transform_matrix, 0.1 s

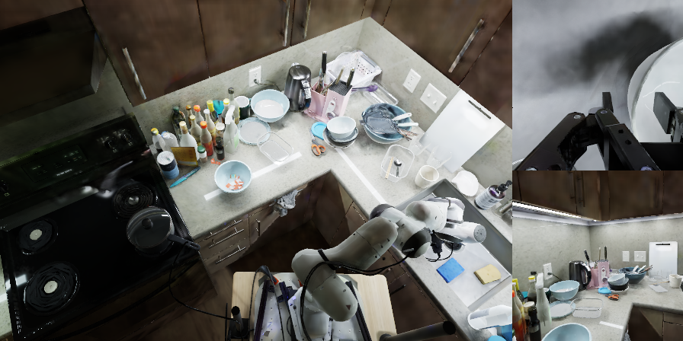R 374 -630 -106, 42 15 -90, 84 31 44, 45. Camera -256 219 1456, 53 0 -85, 1 -100 0
matrix: -0.342 0.843 0.416 0.374 0.940 0.307 0.149 -0.630 -0.002 0.442 -0.897 -0.106; gripper: 0.045

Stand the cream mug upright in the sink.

matrix: -0.342 0.843 0.415 0.373 0.940 0.306 0.153 -0.629 0.002 0.443 -0.897 -0.101; gripper: 0.044
